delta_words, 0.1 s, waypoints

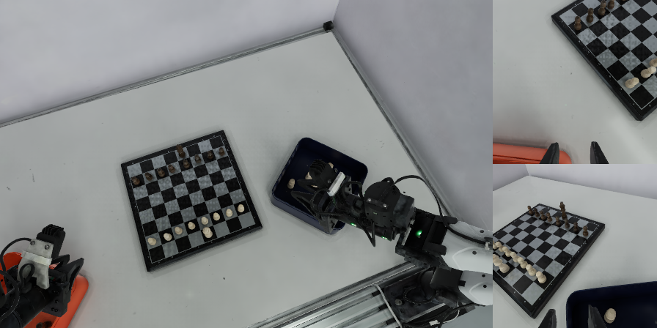R 113 630 204, -79 39 48, 55 11 83, 26. L -338 633 58, 15 76 63, 96 3 -28, 24. Camera 771, 0 92 39, 100 0 0

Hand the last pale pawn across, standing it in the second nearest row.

R right 1 up 1 tipaway 0 open 1 L left 1 down 5 near 12 tipnear 1 cw 1 tipright 2 open 1
